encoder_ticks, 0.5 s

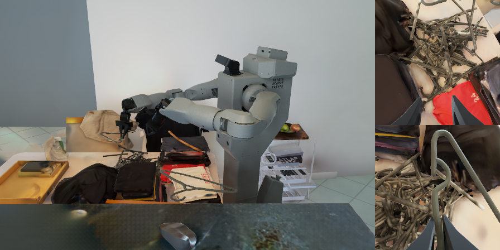R joints -53 -57 53 88 -29 -27 56, 683 -239 215, 31 64 -71, 94 -30 14, 10. L joints 93 49 -91 -111 121 49 -23, 574 7 322, 29 -54 -79, -72 -66 19, 32. Torso joints -343. Base. Head -6 64. Camera 980 1618 963, -34 -88 -34, -93 36 0
1444,1401,2653,3054,1723,1741,2685,10,3106,2600,1014,784,3423,2608,1787,32,-343,0,0,2048,1981,2771

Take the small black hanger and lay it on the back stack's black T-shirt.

1457,1377,2650,3151,1721,1703,2653,0,3126,2593,984,818,3280,2626,1976,33,-343,0,0,2048,1981,2771
